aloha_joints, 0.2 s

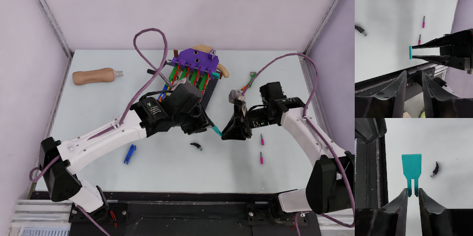R joints 10 80 58 -50 -64 -50, 229 -123 174, -2 91 -42, 94 -12 -31, 15. L joints -56 89 86 -42 -6 -69, 223 -56 247, 47 -53 -71, 9 -77 64, 22. Camera -174 18 958, 51 2 -86, 2 -100 -1
[-0.973, 1.559, 1.497, -0.739, -0.100, -1.213, 0.25, 0.170, 1.402, 1.021, -0.874, -1.121, -0.864, 0.18]

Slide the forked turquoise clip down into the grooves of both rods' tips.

[-0.966, 1.600, 1.468, -0.676, -0.096, -1.218, 0.25, 0.171, 1.402, 1.021, -0.874, -1.121, -0.864, 0.00]
